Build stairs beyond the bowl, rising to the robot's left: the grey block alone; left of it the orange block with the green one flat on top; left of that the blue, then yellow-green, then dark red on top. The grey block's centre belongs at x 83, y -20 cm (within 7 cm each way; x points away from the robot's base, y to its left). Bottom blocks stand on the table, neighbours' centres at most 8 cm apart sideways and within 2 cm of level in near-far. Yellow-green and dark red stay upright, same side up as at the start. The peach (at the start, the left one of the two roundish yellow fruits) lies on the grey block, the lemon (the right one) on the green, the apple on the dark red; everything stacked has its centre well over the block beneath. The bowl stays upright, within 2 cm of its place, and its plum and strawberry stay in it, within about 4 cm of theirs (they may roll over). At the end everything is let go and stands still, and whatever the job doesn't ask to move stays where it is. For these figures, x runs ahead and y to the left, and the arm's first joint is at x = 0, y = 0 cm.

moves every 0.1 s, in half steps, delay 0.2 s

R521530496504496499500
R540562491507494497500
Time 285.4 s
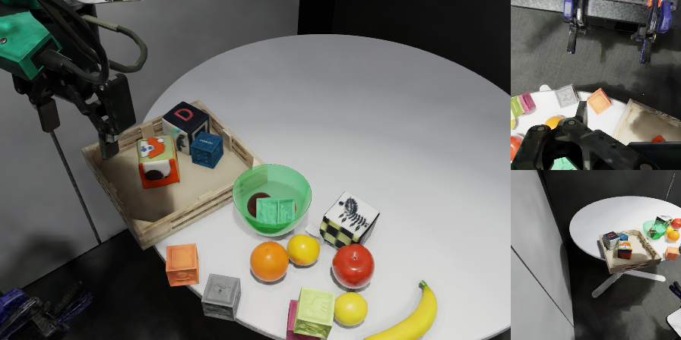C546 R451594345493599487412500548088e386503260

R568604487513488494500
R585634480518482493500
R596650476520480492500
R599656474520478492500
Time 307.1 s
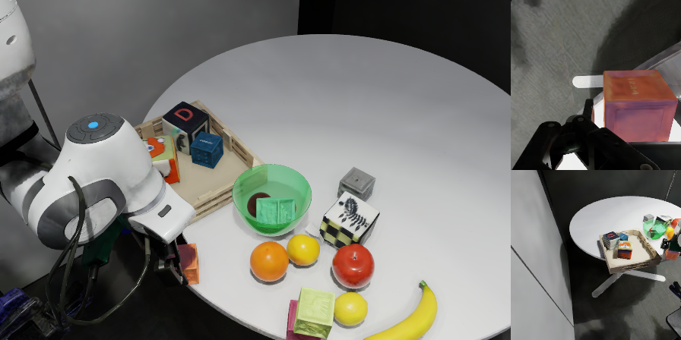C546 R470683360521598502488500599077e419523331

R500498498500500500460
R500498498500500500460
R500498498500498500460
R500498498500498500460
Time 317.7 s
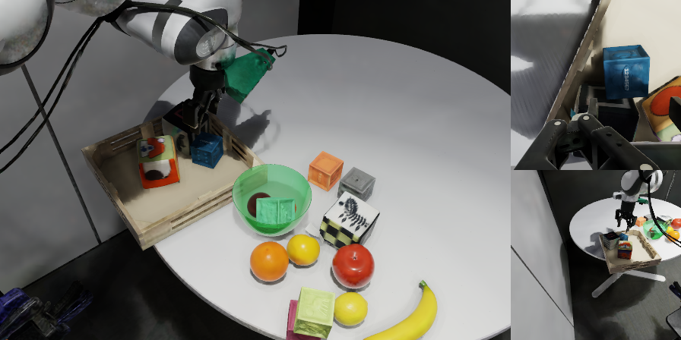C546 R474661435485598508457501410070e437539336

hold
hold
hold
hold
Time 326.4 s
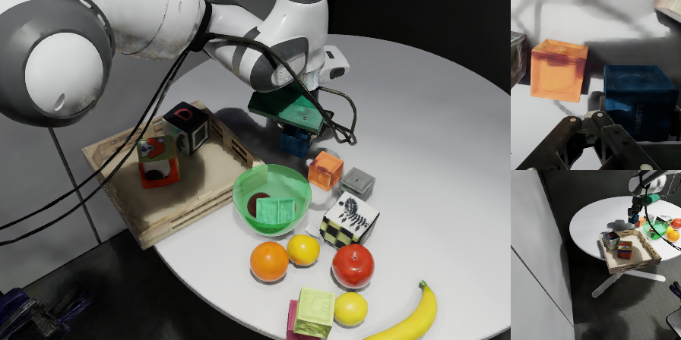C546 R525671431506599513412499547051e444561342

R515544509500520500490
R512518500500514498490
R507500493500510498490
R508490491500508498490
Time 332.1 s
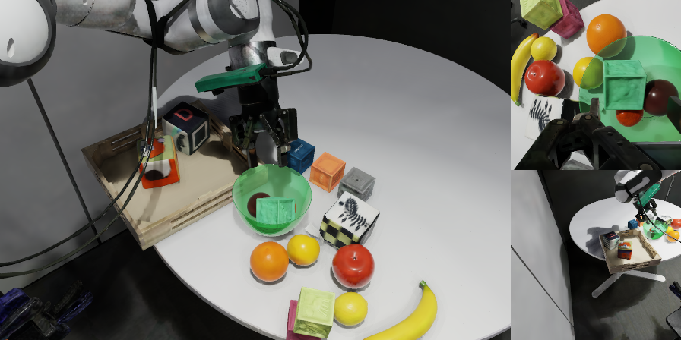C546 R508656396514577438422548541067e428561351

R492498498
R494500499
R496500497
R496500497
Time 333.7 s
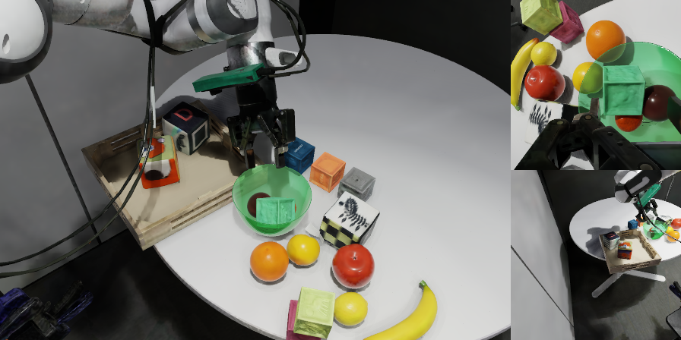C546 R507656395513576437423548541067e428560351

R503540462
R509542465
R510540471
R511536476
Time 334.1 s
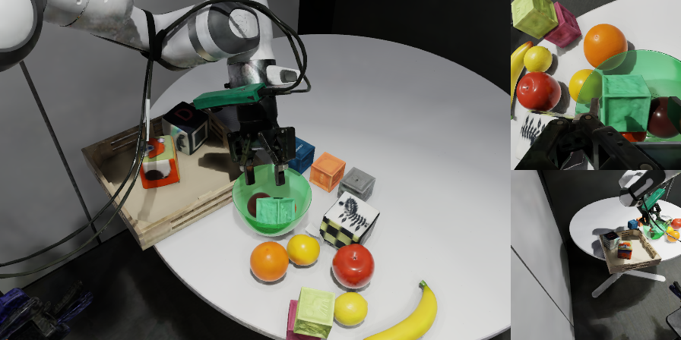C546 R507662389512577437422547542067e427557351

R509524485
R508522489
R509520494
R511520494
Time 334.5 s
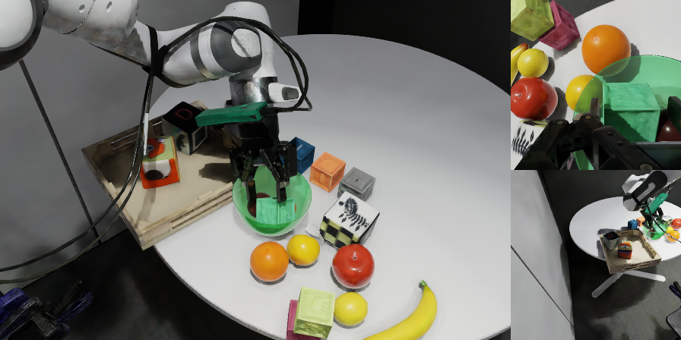C546 R507667384512577437422547542067e427557350

R511516498
R511516498
R511516498
R513520498
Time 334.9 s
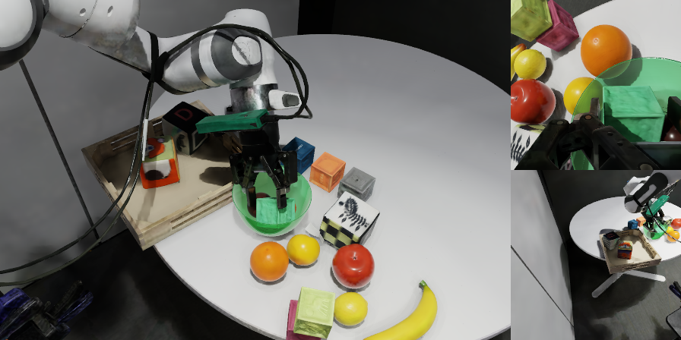C546 R508669382512577437422547542067e427557350

R513516498
R511510504
R511506508
R510504510
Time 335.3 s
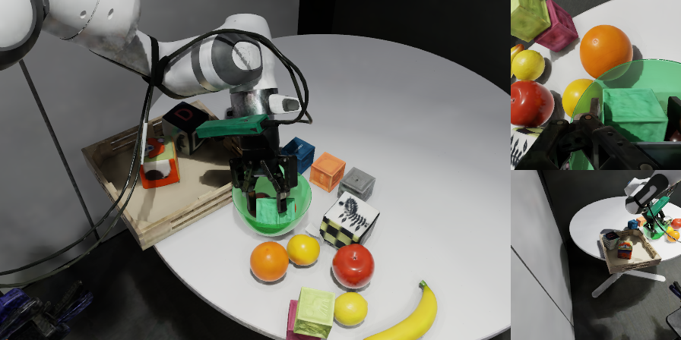C546 R508670381512577437422547542067e427557350

R510504510
R510504510
R510504510
R508504510
R507504507
R505502505
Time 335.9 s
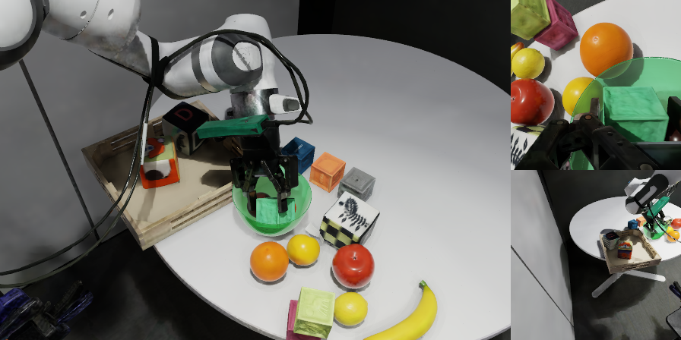C546 R508671382513577438422547542067e427557350

R506502503
R504502503
R504502503
R504502501
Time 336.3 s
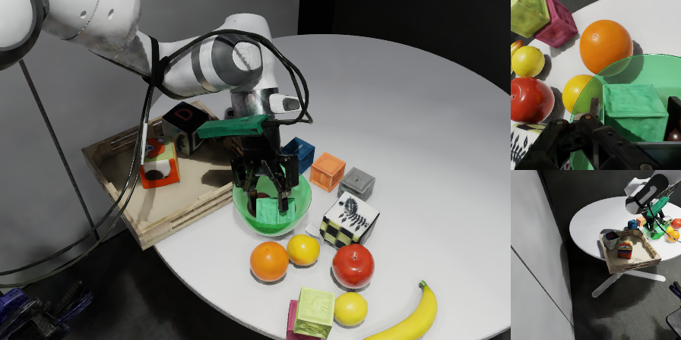C546 R508671382513578438422547542067e427557350

R502504500
R502504500
R500504500
hold
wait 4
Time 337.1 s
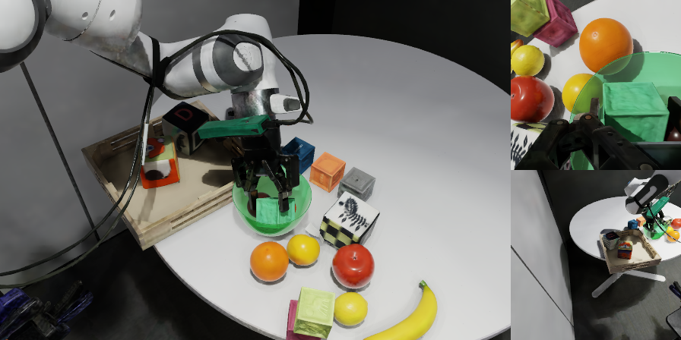C546 R509671382513578438422547542067e427557350

hold
R500498500500500502460
R500498500500500502460
R500500500500500502460
R498500498498500502460
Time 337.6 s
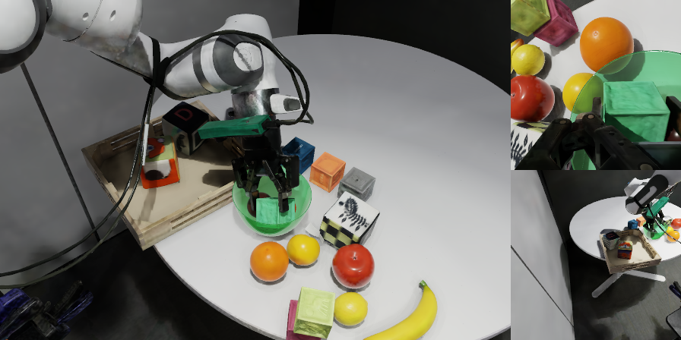C546 R509671382514578438422547542059e427557350

R498500498498500502460
R498500498498500502460
hold
hold
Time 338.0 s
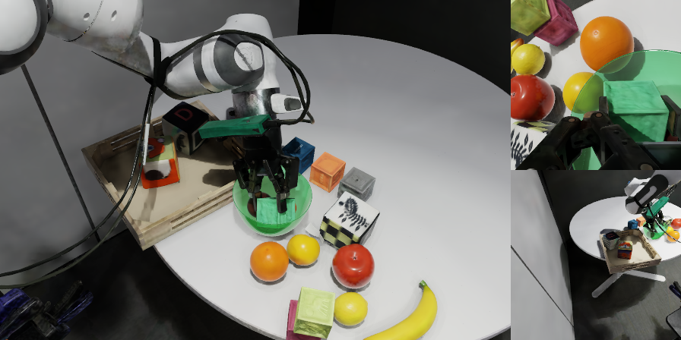C546 R509671383513578438422547542052e428557350

hold
hold
R494480501
R489458504
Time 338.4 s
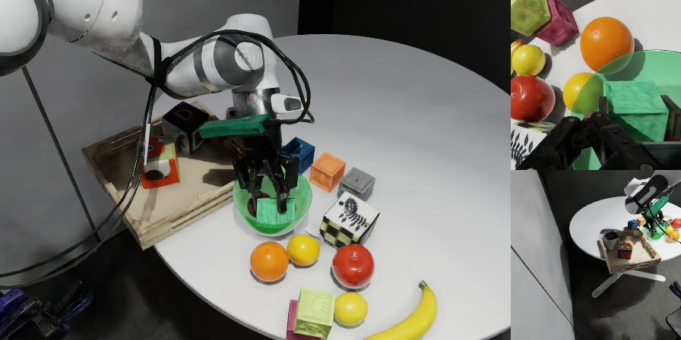C546 R509671383513577438422547542052e428558350

R490424512512498500490
R488392520526498501490
R500358533543498500490
R509340538553498502490
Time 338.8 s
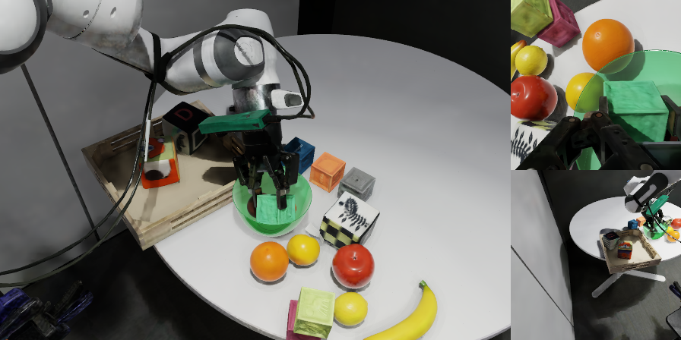C546 R509668384513578439423547543052e427555349

R534352557560498503490
R554376578564498506490
R582430591566498507490
R604478604564498504490
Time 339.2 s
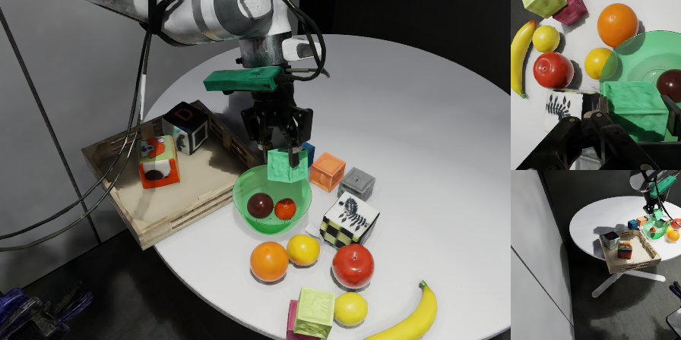C546 R515646393515590458423537552052e427541343

R612542607563498502490
R611588611563498500490
R580620583555498498490
R549632554549498497490
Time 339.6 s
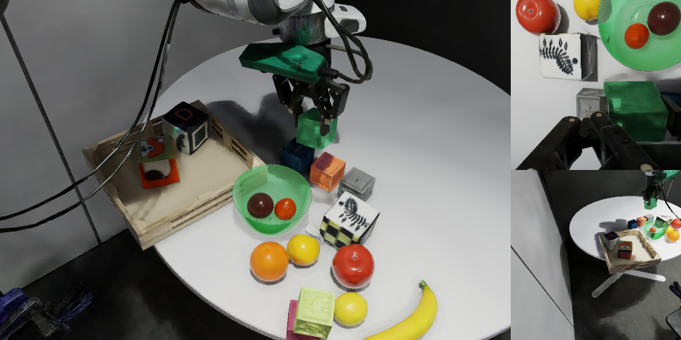C546 R529640406512599489422516561052e435539337

R522608533535498497490
R504578519525498497490
R498542512515498497490
R496520509511498498490
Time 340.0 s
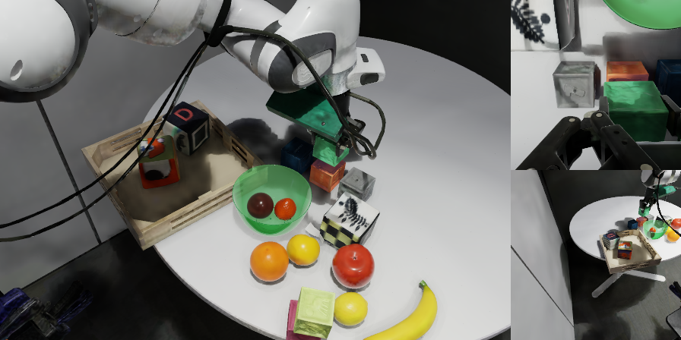C546 R538660413512599511422503563052e444549337

R497510507507498497490
R499510506507500497490
R502504502507500497490
R504498501507500497490
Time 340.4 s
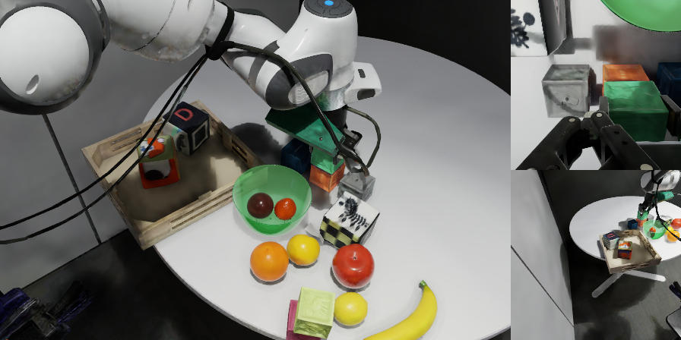C546 R537665414511598513422501562052e446552338

R504496501507500497490
R504496503507498495490
R501496504507498495490
R501496504505498497490
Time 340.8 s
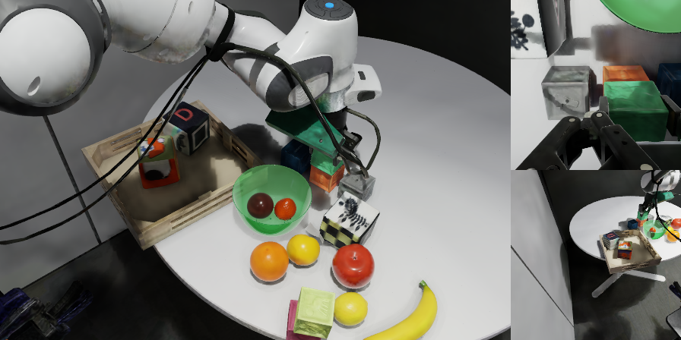C546 R537666414511598513422500563052e446552338

hold
R496498497
R496498497
R494496497
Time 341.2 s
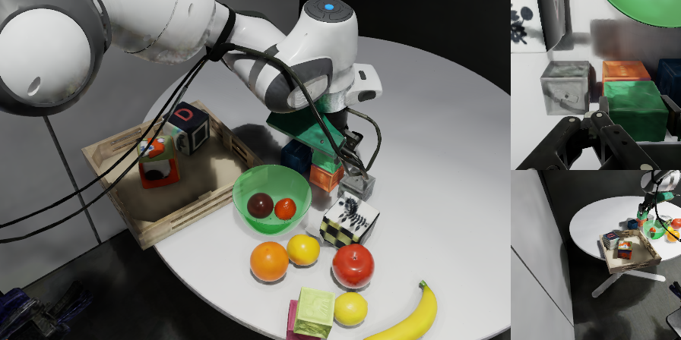C546 R538665415512598516421500562052e446552337

R494494497
R494494497
R496494497
R498494498
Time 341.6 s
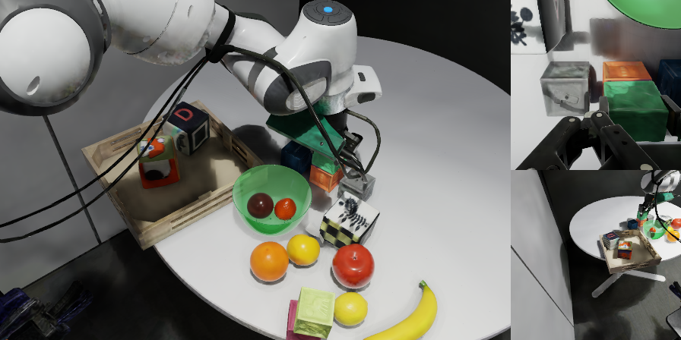C546 R538666415512598516421500562052e446552337

R500496498
hold
R501502496
hold
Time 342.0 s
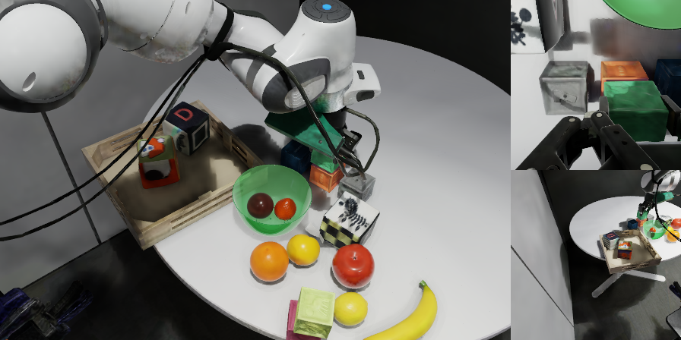C546 R537665415512598516421500562052e445551337

hold
hold
hold
hold
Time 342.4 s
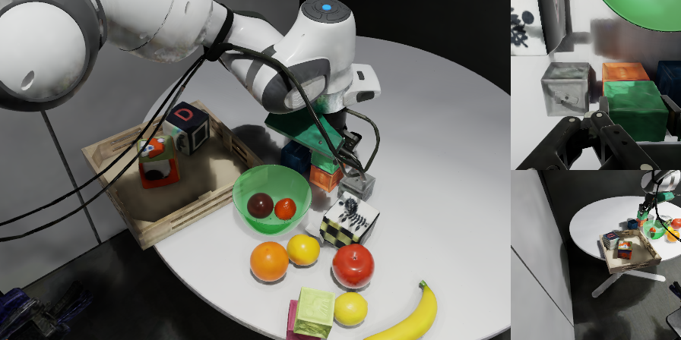C546 R537665414512598516421500562052e445551337

R502506500
R502512500
R502514500
R502514502
R504512503500500500514
R503510505502500498510
R503510505502500498510
R503510505
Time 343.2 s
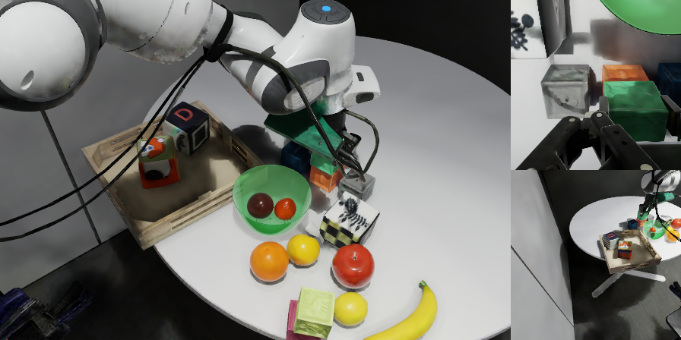C546 R537666414512598515421500562055e445551337

R503510505
R503508505
R503506505
R501504504
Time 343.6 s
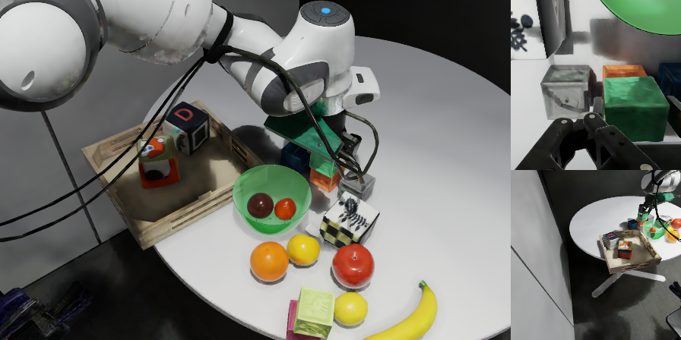C546 R537666414513598516422500562062e445551338

R501502504
R501500504
R501498504
R495476493
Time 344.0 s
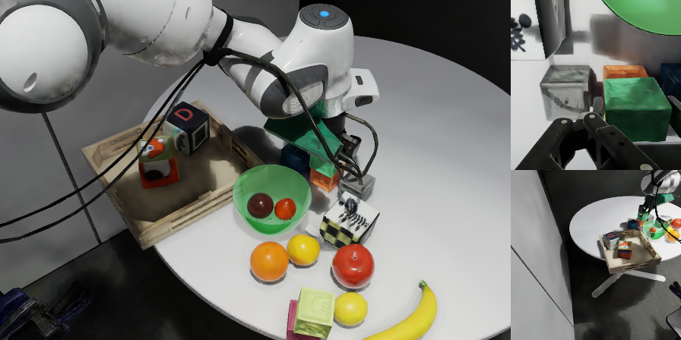C546 R537667414513598516421500562062e445551338

R489454482
R483424474
R478400465500498502500
R471388429497490504500
R463388393495484503500
R455406351493480505500
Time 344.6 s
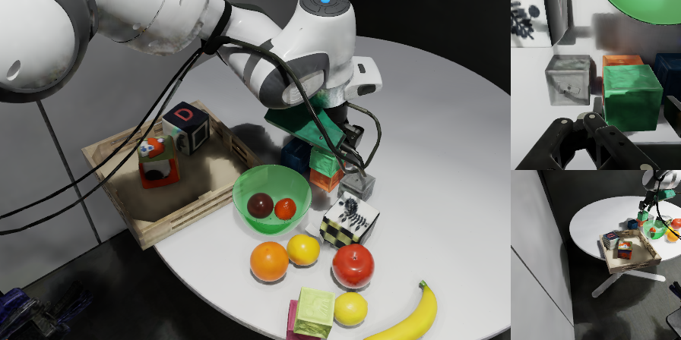C546 R538659414514597519421500561062e444546335

R448422325493478507500
R447440309495476505500
R448452303495474505500
R446460302497474504517
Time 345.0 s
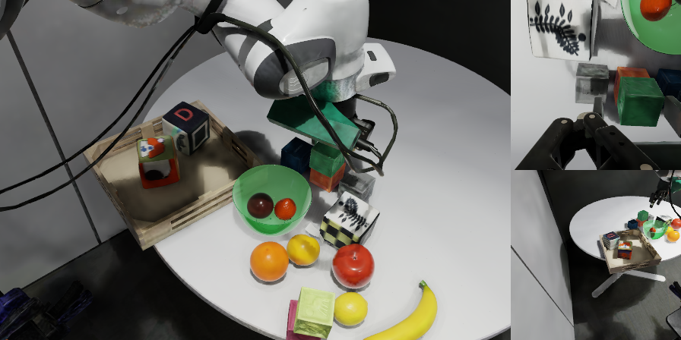C546 R537646398513597519415501553062e441531326

R445464308500474502517
R442468312502474502513
R440468313502474502500
R440474313502476500500
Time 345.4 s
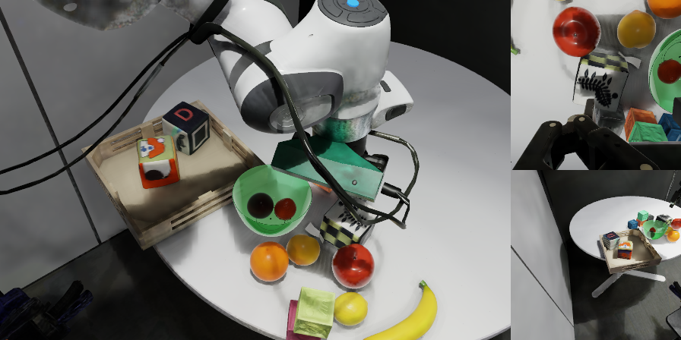C546 R534642370509598518409501541077e437519313

R440478313502476500500
R447500331504476501500
R456520349504478501500
R468542400502482500500
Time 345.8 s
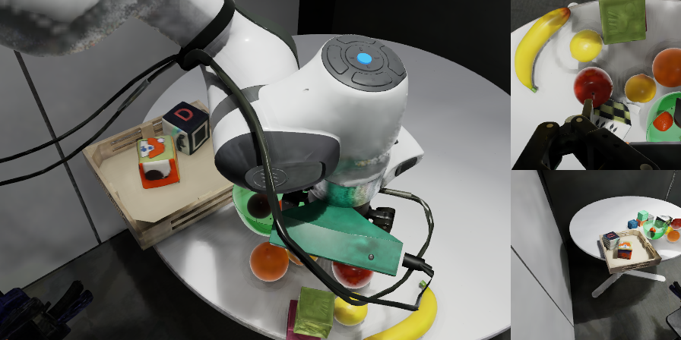C546 R529641343506598518404500529079e433511301

R478556445500486500500
R487538481500492498500
R494518499
R497504504
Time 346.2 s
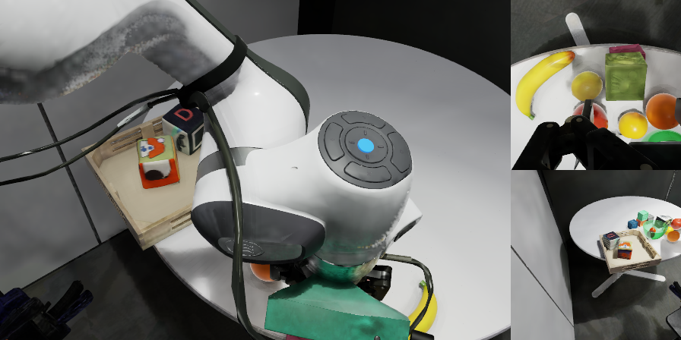C546 R525646327504598520402500520079e433509295

hold
R498496498
R498496498
R498496498
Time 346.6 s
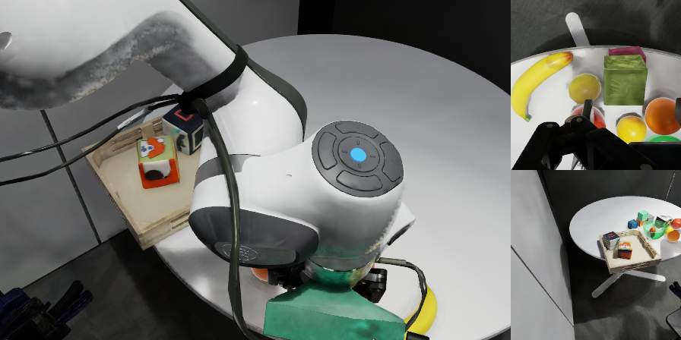C546 R525648327504598520402500519079e434510296

R498496498
R498496498
R496496497
R496496497
R496496499
R496496499
R496496501
R498498500
hold
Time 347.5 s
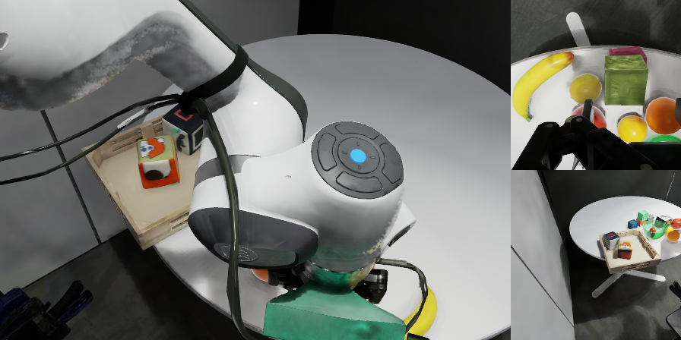C546 R525648327504598520402500519079e433510296

hold
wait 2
R507528505500504502500
R516554511500508502500
R517580516500506502500
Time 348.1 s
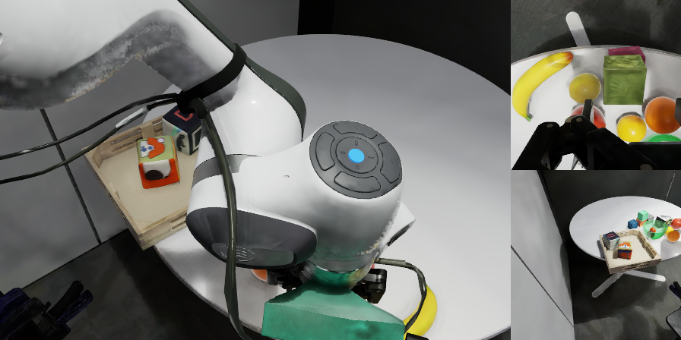C546 R525647327504598521402500519079e433510296

R519600516
R521598516
R525588517
R528572515
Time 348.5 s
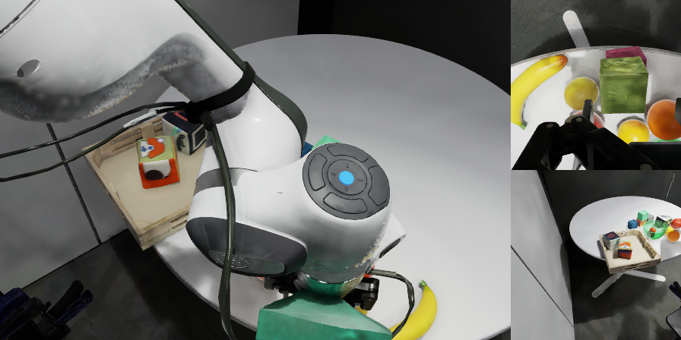C546 R524655329504598521402499522079e437513299

R528560515
R526548513
R524540513
R517526507
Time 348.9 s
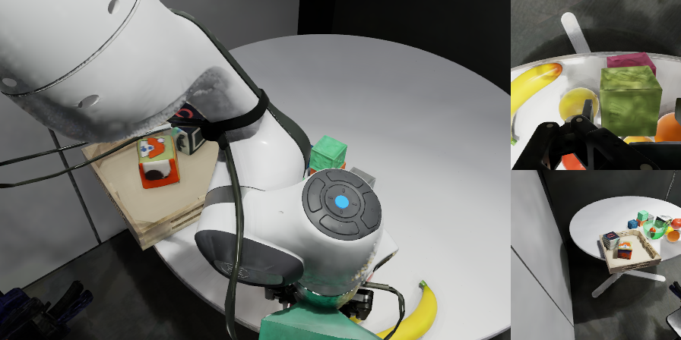C546 R524665330504598521402499522079e443518302

R507514503
R508510502
R508508502
R508508502
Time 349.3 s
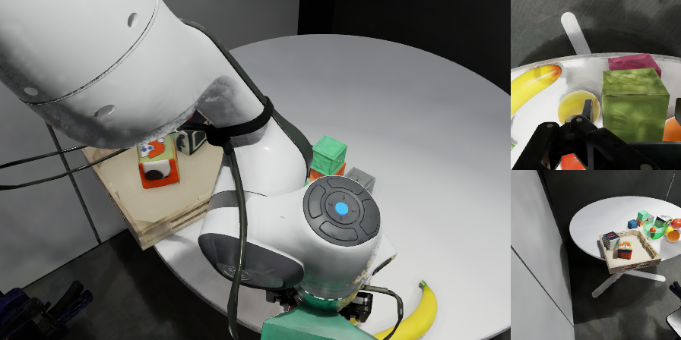C546 R525667331504598520402499522079e445520303

R507508503
R507508503
R507508503
R507508503
R508508502
R508506502
R506504501
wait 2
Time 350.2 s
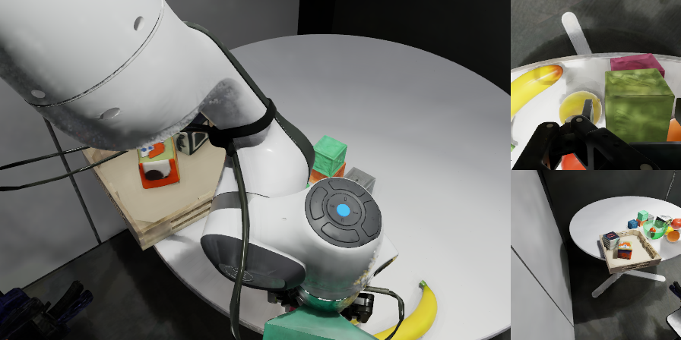C546 R525668331504598520402499522079e446520304

hold
hold
hold
R498498500500502500460
R498498500500502500460
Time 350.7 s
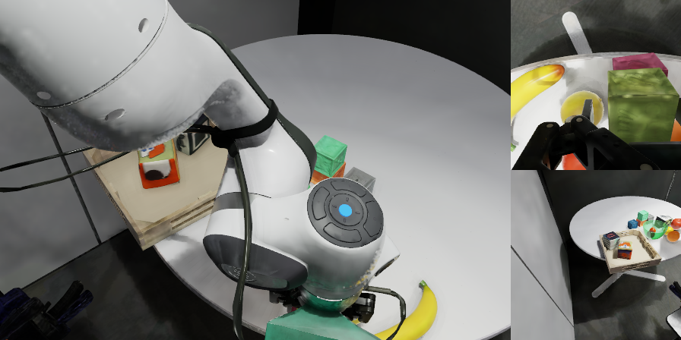C546 R526669331504598520402499522079e446521304

R498498500500500500460
R498498500498500500460
R498498500498500500460
R498498500500500500460
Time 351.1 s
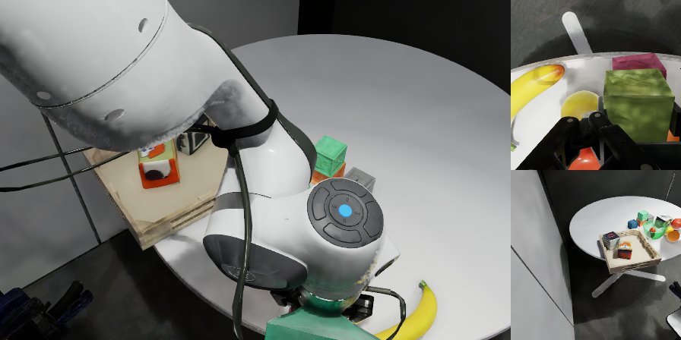C546 R526669331504598520403499522054e446521304

R498498500500500500460
R498498500500500500460
hold
hold
